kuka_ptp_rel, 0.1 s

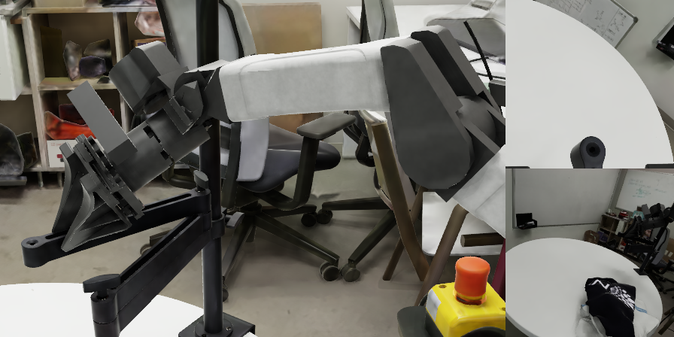R joints 32 146 132 -31 -46 -65, 491 412 126, 4 87 -50, 88 20 42, 20. Camera -263 527 523, 84 -38 -39, -42 -91 0

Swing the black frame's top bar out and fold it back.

PTP_REL {A1 -0.07, A2 0.57, A3 0.68, A4 1.39, A5 1.01, A6 2.02}
GRIP(0.0)
